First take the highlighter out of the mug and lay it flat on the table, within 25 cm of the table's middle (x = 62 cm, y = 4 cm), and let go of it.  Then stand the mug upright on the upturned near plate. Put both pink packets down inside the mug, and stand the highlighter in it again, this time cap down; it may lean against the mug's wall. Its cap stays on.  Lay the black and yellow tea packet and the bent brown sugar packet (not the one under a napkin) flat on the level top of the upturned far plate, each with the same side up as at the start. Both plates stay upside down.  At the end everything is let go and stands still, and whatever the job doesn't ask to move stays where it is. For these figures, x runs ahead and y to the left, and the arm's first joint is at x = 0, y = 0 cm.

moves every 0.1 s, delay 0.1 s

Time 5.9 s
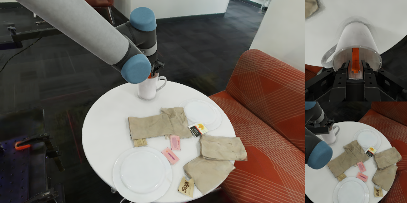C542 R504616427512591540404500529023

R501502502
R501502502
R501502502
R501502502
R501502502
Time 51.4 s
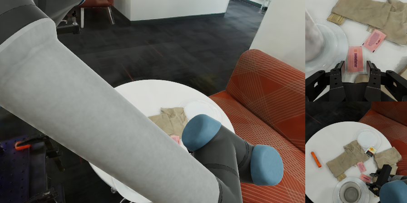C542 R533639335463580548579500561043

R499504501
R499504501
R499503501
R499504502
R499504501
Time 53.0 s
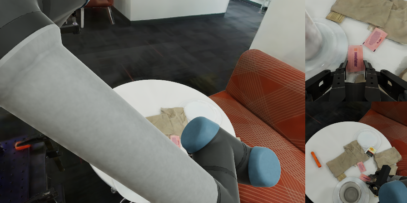C542 R532640335463580548579500562029

R501481500
R502481500
R502480500
R502480499
R502482499
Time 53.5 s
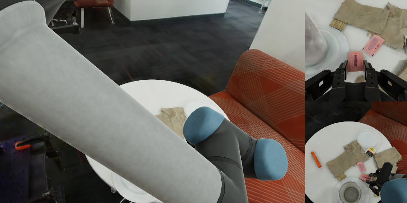C542 R532633336462579548579500562029

R503489499
R503493500
R503496499
R502497500
R502497499
R502497499
R501497499
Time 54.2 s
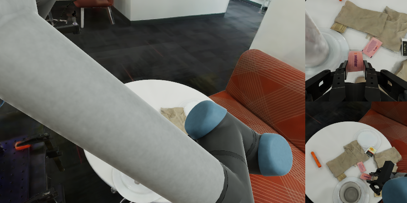C542 R532630336463580548579500562029

R501498499
hold
hold
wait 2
R497495502498499500490
R490482508492497497490
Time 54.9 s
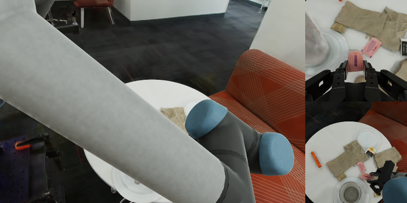C542 R532630335463580547579500562029

R478463516485496493490
R467447523478495489490
R458437525475496485490
R453434524474497482490
R450435521476499479490
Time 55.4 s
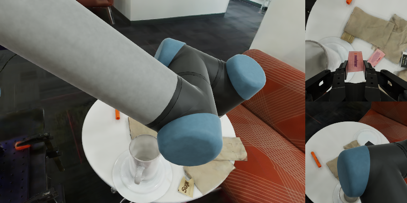C542 R518607343477596517576506565029

R454443516479501480490
R461456511484502483490
R474472506491502488490
R487489503496500494490
R496499501
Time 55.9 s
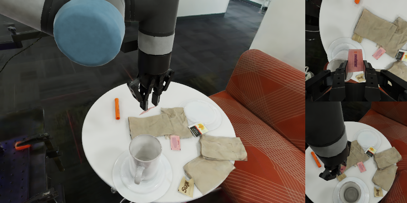C542 R503588347502600496578501563029

R499502502
R499502502
R499502502
R499502501
hold
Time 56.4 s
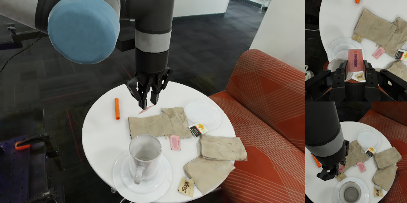C542 R503589348502600496577501563029

hold
R502503478499501498490
R502506437495502494490
R500507420493502493490
R499504446495501495490
R500500483
hold
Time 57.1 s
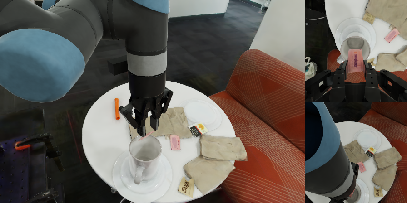C542 R504591327508599490578500562029

hold
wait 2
R502514499
R503547499
R501577499
R497573499
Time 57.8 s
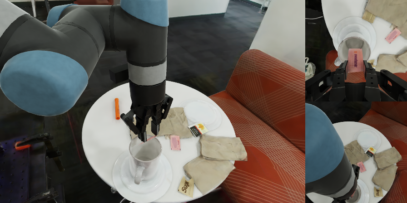C542 R504604327509599490578499562029

R497540499
R498512499
hold
hold
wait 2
R500501500500500501514
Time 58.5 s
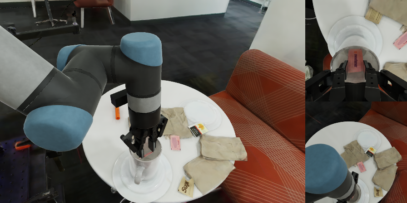C542 R504614327509599490578500562029

R500500500500500501507
R500500500500500500507
hold
hold
hold
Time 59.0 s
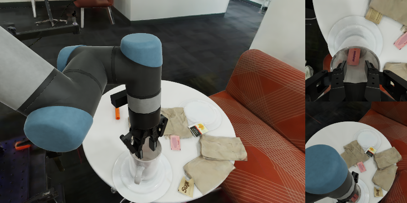C542 R503614327508599490578500562036

hold
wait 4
R500494500
R500488500
R500483500
R501483500
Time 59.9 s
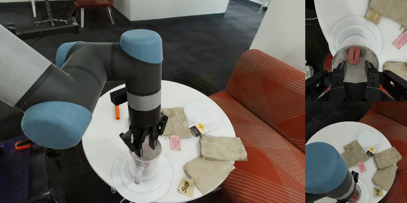C542 R503611327508599490578500562036

R501483500
R501483500
R500483500
R500488500
R500494500
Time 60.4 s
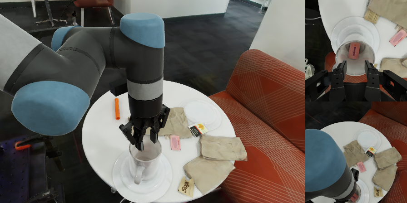C542 R504604327508599490578500562036

hold
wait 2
R506499503503503501500
R521498511510510502500
R541496519520519504500
R556493524527526506500
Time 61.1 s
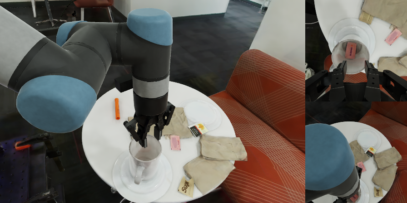C542 R508603329506600497583497556036

R560490523530529508500
R554489518526526508500
R537492511518519506500
R518497504508509503500
R504501501503503501500
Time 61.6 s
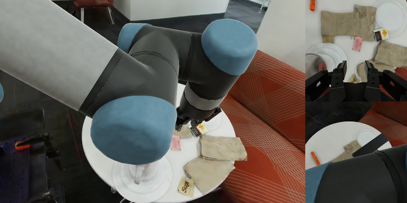C542 R530598338502595533598491519036

R500503499
R500503499
R500503499
R499502500
R500502500
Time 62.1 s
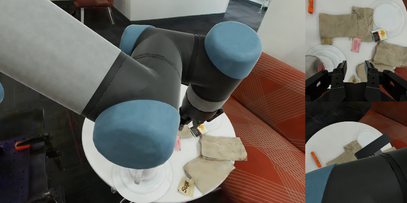C542 R531598338502594533598491519036

R502513504501501501500
R507542514505505503500
R509576527511510505500
R505597537514514507500
R497593537514514508500
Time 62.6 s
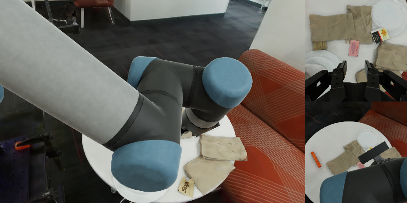C542 R533620345501590543600495508036

R493566528510510506500
R494532515505504503500
R497509506
R498501503
R499500502
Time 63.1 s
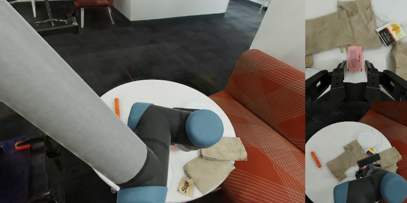C542 R532636352501587550600500499036

R499500502
R499500502
hold
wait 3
R500502500500500500507
R500504500500500500507
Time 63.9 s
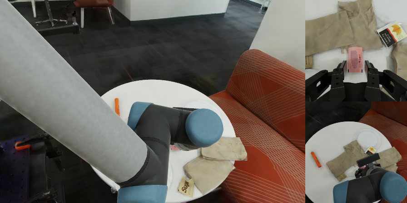C542 R532636352500587550600500499037

R500505500500500500506
R499505500
R499505500
R499505500
R500505500
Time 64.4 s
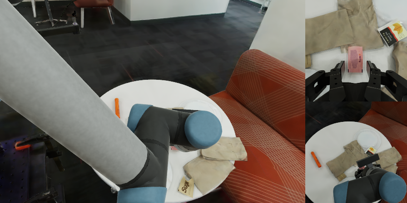C542 R531638352501587550600500499043

R500504500
R500504500
R500503500
R500504500
R500504500
